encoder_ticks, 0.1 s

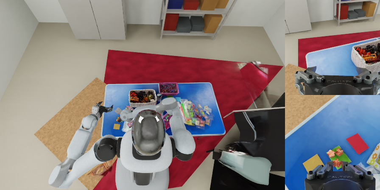R joints 4 91 -78 84 114 -32 50, 334 224 44, 19 27 -95, 76 -64 -3, 22. L joints 102 -39 -54 -126 -51 32 2, 417 316 242, 77 -24 -59, -30 -95 -1, 101. Camera -117 35 1432, 46 -2 -89, 0 -100 2
2093,3089,1162,3006,3346,1680,2616,22,3205,1606,1437,609,1467,2415,2072,101

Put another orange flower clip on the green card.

2091,3090,1161,3003,3341,1680,2614,8,3205,1606,1437,609,1467,2415,2072,101
